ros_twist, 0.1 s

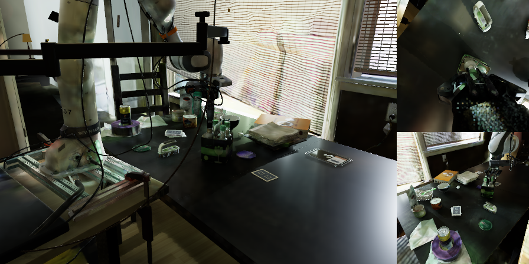R 449 -215 164, 0 1 -100, 77 64 1, 25. Camera -488 -931 545, 73 60 -33, 64 -77 1

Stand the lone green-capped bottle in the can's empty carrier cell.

twist: {linear: {x: -0.005, y: 0.001, z: -0.010}, angular: {x: 0.00, y: 0.00, z: 0.00}}
gripper: {position: 0.000}
